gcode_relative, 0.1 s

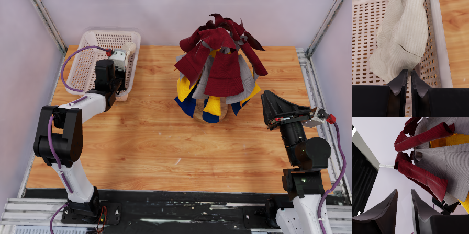R 259 -233 349, 94 21 25, 23 15 -96, 19. L 508 255 104, 89 -6 -45, -13 -98 -11, 5. Camera -161 -6 962, 50 3 -87, 3 -100 -2

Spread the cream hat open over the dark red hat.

T1 G91 G1 X0.0 Y0.0 Z0.0 A0.0 B0.0 C0.0 S20.0
T2 G91 G1 X0.0 Y0.0 Z0.0 A0.0 B0.0 C0.0 S0.8
